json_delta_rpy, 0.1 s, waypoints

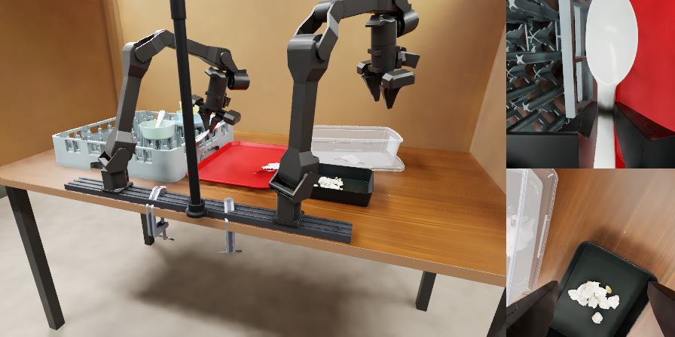R 266 -427 264, 20 -14 -97, -88 -46 -12, 63. L 308 110 130, 9 30 -95, -1 -95 -30, 10. Camera -638 -388 404, 88 31 -37, 34 -94 0

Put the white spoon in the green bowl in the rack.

{"right": {"position": {"x": -0.4, "y": -0.8, "z": -0.6}, "rotation": {"roll": 0.1, "pitch": 0.0, "yaw": -0.2}, "grip": 0.74}, "left": {"position": {"x": 1.6, "y": 31.6, "z": 47.9}, "rotation": {"roll": -1.5, "pitch": -2.6, "yaw": 2.6}, "grip": 0.05}}
